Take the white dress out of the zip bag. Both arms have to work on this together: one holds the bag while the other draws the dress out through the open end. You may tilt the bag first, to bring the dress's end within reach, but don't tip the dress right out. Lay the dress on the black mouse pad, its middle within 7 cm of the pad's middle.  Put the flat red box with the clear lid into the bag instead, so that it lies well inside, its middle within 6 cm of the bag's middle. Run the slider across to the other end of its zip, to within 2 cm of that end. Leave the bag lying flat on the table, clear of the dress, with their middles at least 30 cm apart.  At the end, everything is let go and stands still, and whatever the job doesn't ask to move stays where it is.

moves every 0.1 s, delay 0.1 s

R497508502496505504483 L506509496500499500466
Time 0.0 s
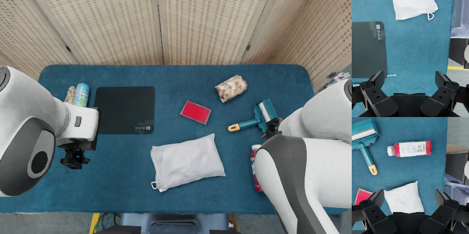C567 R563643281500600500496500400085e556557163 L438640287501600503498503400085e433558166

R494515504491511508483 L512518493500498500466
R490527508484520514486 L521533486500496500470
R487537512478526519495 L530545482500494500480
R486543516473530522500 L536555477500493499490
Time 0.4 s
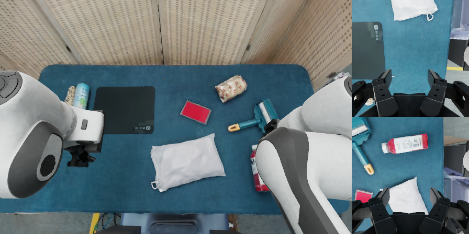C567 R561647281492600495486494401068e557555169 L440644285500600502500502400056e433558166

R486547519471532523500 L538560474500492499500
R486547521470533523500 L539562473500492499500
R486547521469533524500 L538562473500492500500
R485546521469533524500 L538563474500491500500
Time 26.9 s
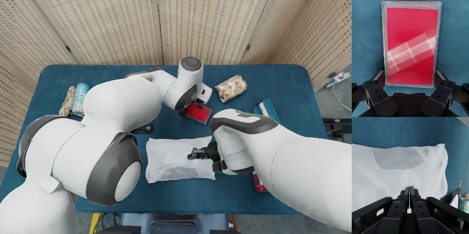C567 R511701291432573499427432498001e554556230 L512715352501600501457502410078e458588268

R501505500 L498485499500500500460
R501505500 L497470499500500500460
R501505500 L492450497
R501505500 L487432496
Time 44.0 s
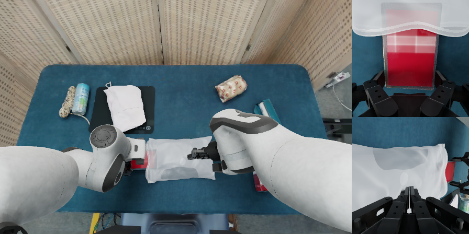C567 R511701291432573499427432498001e554556230 L453711290500600501503501400078e438554231

L538501500
L525501499
L513501499
L503500499498499501514
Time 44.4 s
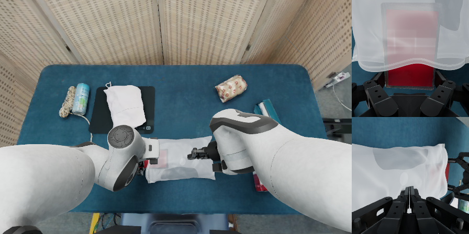C567 R511701291432573499427432498001e554556230 L464711290501600501503501400078e441555232

L499500499498499501507
L498499499498499501507
L498499498
L498499498
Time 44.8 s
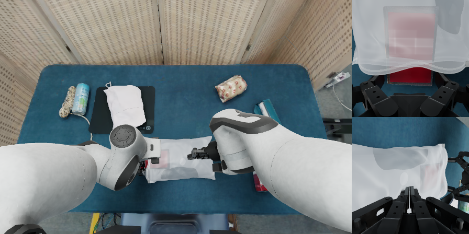C567 R511701291432573499427432498001e554556230 L464712290500600501504501400085e442555233

hold
hold
hold
hold
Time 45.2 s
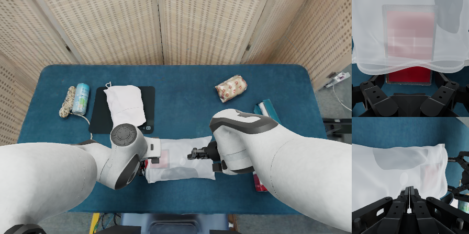C567 R511701291432573499427432498001e554556230 L464712290500600499504499400085e441555233

hold
hold
L495494500
L490489500
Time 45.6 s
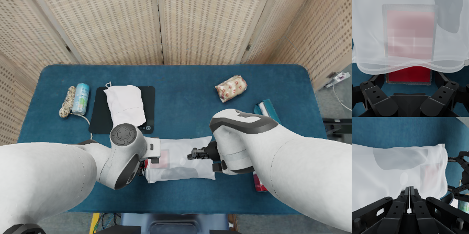C567 R511701291432573499427432498001e554556230 L464712290500600499504499400085e441555232

L480486500500501500460
L473484499501501500460
L470488497501501500460
L470493495501501499460
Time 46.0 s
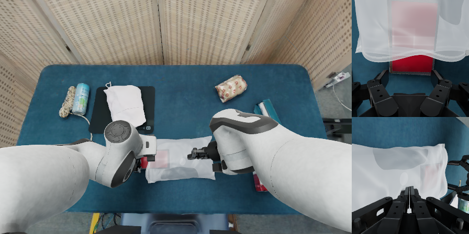C567 R511701291432573499427432498001e554556230 L459709291499600499505499400066e440554230

L477500493500501499469
L483506494500502499479
L490509495500502499489
L495510497
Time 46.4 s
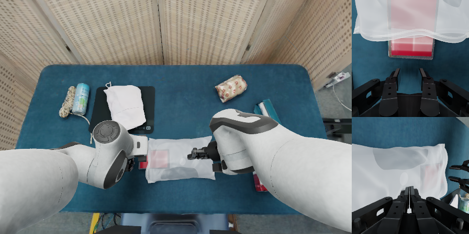C567 R511701291432573499427432498001e554556230 L453708290499600499505499400030e438553228

L499511498
L501511499
L514509501
L526508502502502499500
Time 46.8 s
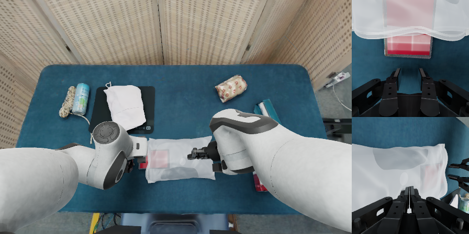C567 R511701291432573499427432498001e554556230 L452710289499600497505497400030e438554229

L537506503503501499500
L544506503503501499500
L535506503
L522506503
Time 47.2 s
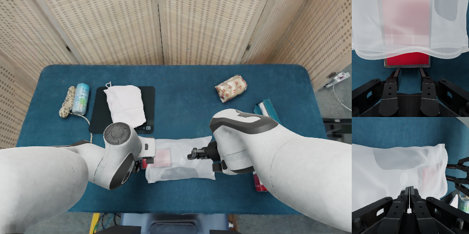C567 R511701291432573499427432498001e554556230 L461710289498600498504498400030e440554230

L510506504
L504506504
L504506503
L504506503
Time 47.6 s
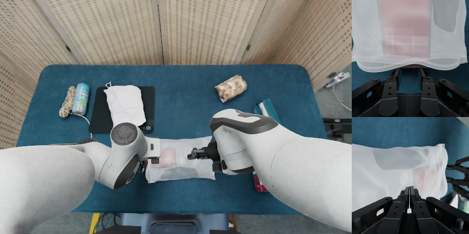C567 R511701291432573499427432498001e554556230 L464710289499600499504499400030e441554231

L503505503
L503504502
L502502501
hold
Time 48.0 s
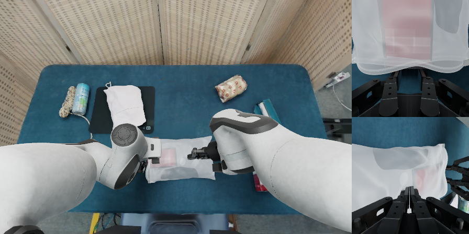C567 R511701291432573499427432498001e554556230 L464712290499600500504500400030e441555232

hold
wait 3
L501498501
L502497502
L507497502
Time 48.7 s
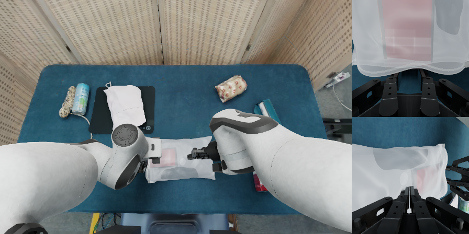C567 R511701291432573499427432498001e554556230 L465712290500600500504500400030e442555233

L511497501
L518498500
L523499499
L519500498
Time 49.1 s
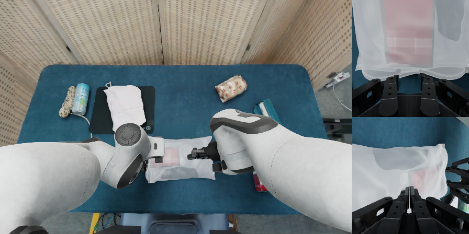C567 R511701291432573499427432498001e554556230 L468711291500600501504501400030e442555233

L512501498
L499499498
L489496498
L483493495
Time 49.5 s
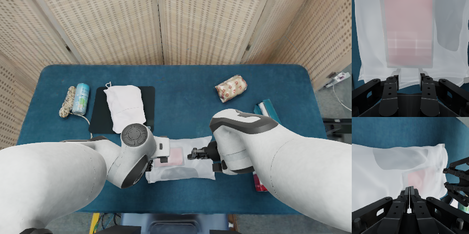C567 R511701291432573499427432498001e554556230 L472711292500600502504502400030e444556233

L477490492
L473490479
L471491466
L476492449
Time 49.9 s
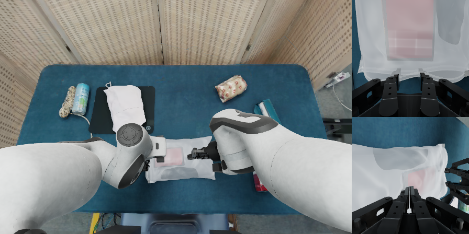C567 R511701291432573499427432498001e554556230 L468710291500600501505501400030e442555231

L483492439
L490492441
L495492446
L502493462
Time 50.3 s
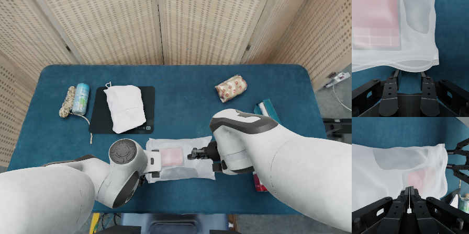C567 R511701291432573499427432498001e554556230 L465710276499600498505499400030e442552223

L507493475
L512494486
L515495492
L510497494
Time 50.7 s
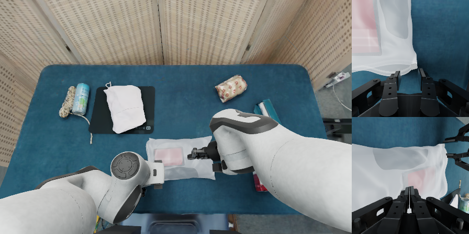C567 R511701291432573499427432498001e554556230 L468709269499600499503499400030e442551218

L506497496
L502498498
L500498498
L499498498
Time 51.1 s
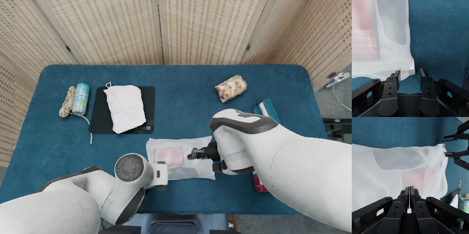C567 R511701291432573499427432498001e554556230 L470709268499600500503500400030e443551217

L499498498
L499498498
L498498498
L497498499
L496499499
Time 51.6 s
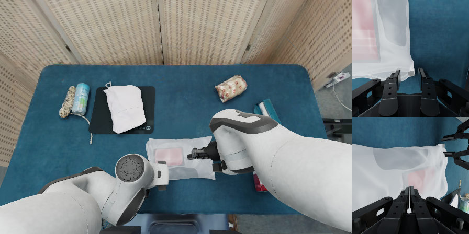C567 R511701291432573499427432498001e554556230 L471709268500600500504500400030e443551217

L496499498
L496500499
L497500499
hold
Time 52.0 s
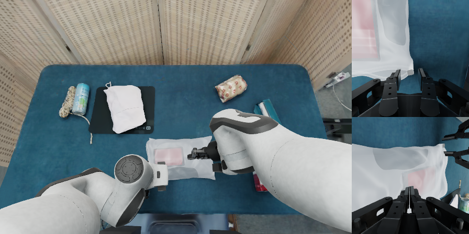C567 R511701291432573499427432498001e554556230 L470709268500600500504500400030e443551216

hold
hold
hold
hold
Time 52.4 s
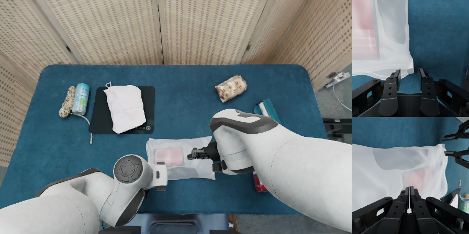C567 R511701291432573499427432498001e554556230 L470709268500600500504500400030e443551216

L500500500499500500470
L500500500499500500470
L501500500499500500474
L501500500499500500484
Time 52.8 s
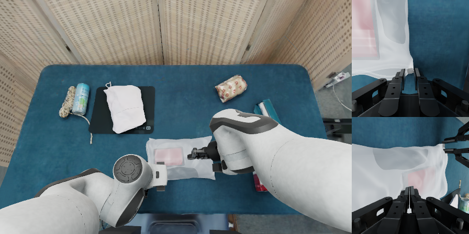C567 R511701291432573499427432498001e554556230 L470709268500600500504500400014e443551216

L501500500500500500489
L501500500500500500489
L502500500500500500489
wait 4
L501500513
L501500525
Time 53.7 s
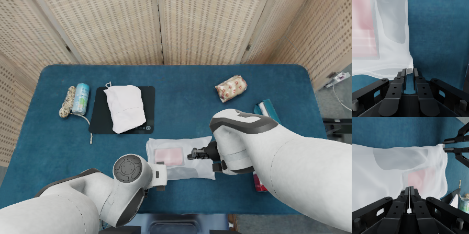C567 R511701291432573499427432498001e554556230 L470709268500600500504500400011e443551216

L500501537
L498502545
L498505549
L498506550
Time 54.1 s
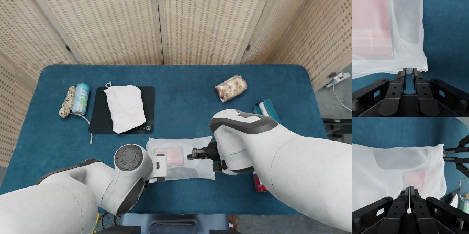C567 R511701291432573499427432498001e554556230 L470707276499600500503500400011e442551219

L498507551
L498507551
L497507551
L497507551
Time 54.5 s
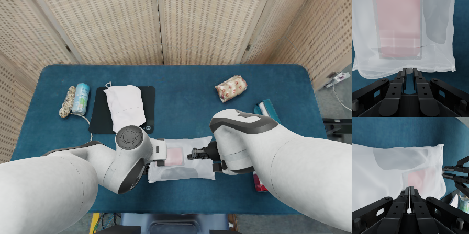C567 R511701291432573499427432498001e554556230 L469707289500600500504500400011e442553227

L497507551
L497508551
L496508550
L496508548
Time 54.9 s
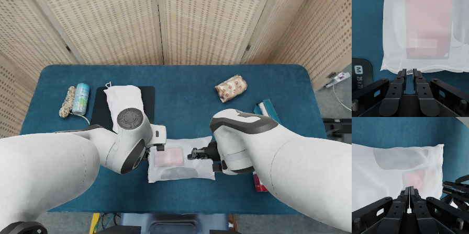C567 R511701291432573499427432498001e554556230 L469707302500600500504500400011e442556234

L496508535
L497508523
L497507513
L497506508
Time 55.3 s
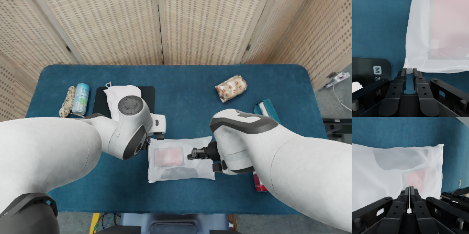C567 R511701291432573499427432498001e554556230 L468707310500600500505500400011e441558239

L496505506
L496505506
L496505505
L498504504
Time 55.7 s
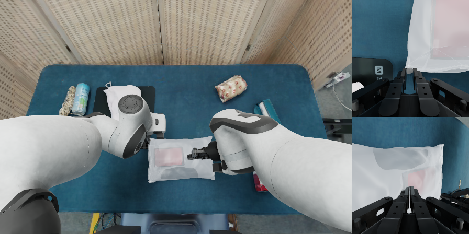C567 R511701291432573499427432498001e554556230 L468708311500600500504500400011e441559240

L499503502
L499502502
hold
hold
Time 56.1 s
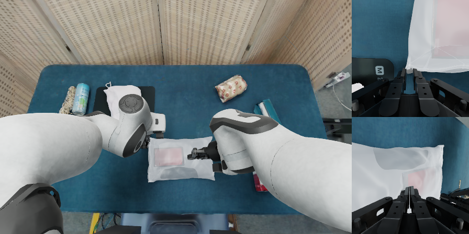C567 R511701291432573498427432498001e554556230 L468709312500600499503499400011e441559242

hold
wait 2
L500500501500500500523
L500500501500500500523
L501500501500500500522
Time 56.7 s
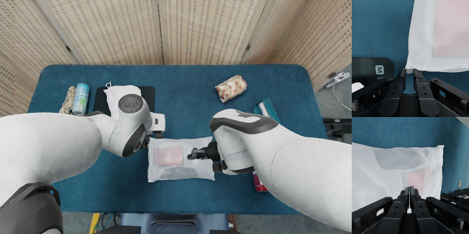C567 R511701291432573498427432498001e554556230 L467709312500600499504499400017e441560242

L501500499500500500513
L501500497
L501500497
L501500497
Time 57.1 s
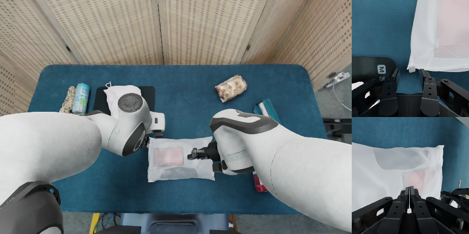C567 R511701291432573498427432498001e554556230 L467709313500600500504500400034e441560242

L501500497
L501500497
L501500497
L501500497
L501500497
R502488500 L499488498
R505476500 L497476499
R514464500500500500540 L494464499
R522452502500502501540 L490455498
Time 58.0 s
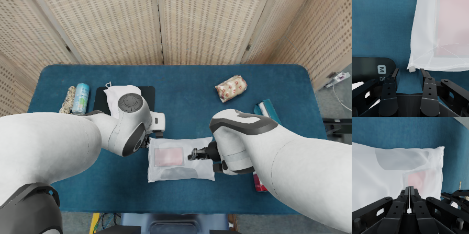C567 R512700291433574497426432497003e554555228 L467707313500600500503500400034e441559240

R534438505501503502540 L483446496
R542429504501503503539 L477440494
R541432503501503503530 L472438493
R535438501501503503522 L470437491
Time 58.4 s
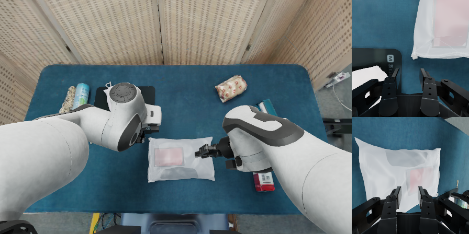C567 R523690292434575496425433496033e557552219 L464694314499600500503500400034e439554231

R520455499500503503514 L474445490
R507469498499502502505 L478453490
R499479497 L486470490
R496484498 L492483490
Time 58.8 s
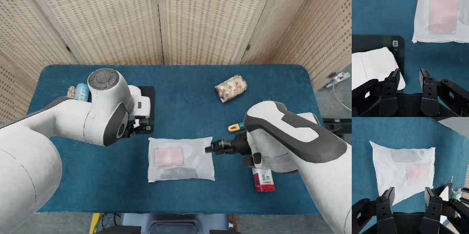C567 R530680292433574498426433496051e559550209 L456679314498600501503501400034e438551218

R496485499 L496493490
R496484501 L498497491498499498500
R498485502 L498497492498499498500
R499488502 L498496494
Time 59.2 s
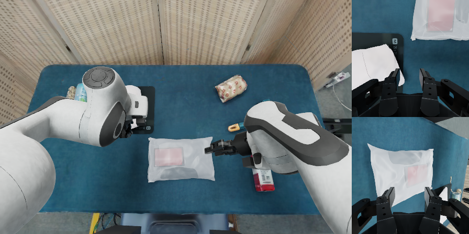C567 R530679291432574497426432498051e559550208 L455677313498600501503501400034e437550215

R500493502 L498495495
R501497501 L498495496
L499496498
R501503500 L500498499
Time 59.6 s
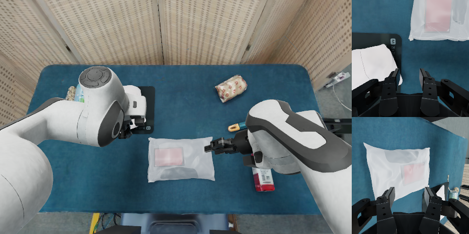C567 R529675292432573498427432498051e559550205 L455676312500600500504500400034e437550214

R501503500
R501503500
R501503500
R500503500
R500503500
R500502500
R500502501
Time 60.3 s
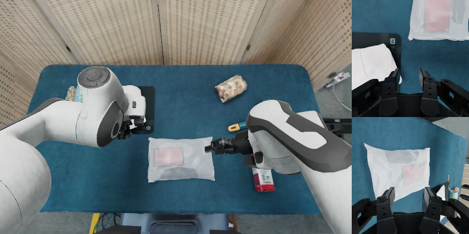C567 R529676292432573498427432498051e559550205 L455676312500600500504500400034e437550213

hold
hold
hold
hold
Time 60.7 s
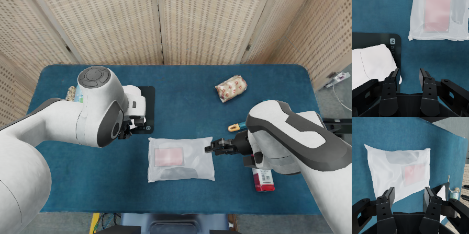C567 R529676291432573498427432499051e559550206 L455676312500600500504500400034e437550213

hold
hold
hold
hold
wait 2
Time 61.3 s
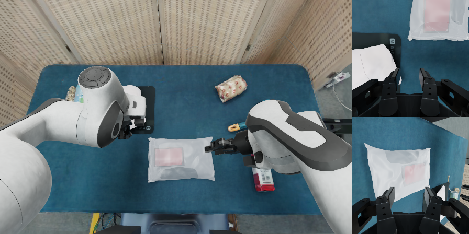C567 R529676292432573498427432498051e559550206 L455676312500600500504500400034e437550213

hold
hold
hold
hold
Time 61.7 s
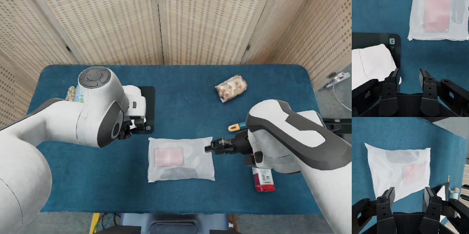C567 R529676292432573498427432498051e559550206 L455676312500600500504500400034e437550213

hold
hold
hold
hold
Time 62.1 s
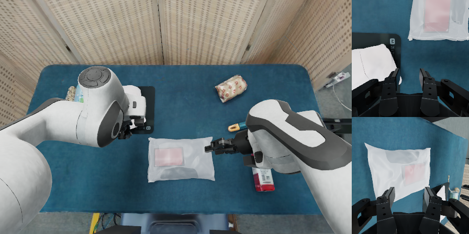C567 R529676292432573498427432498051e559550206 L455676312500600500504500400034e437550213

done
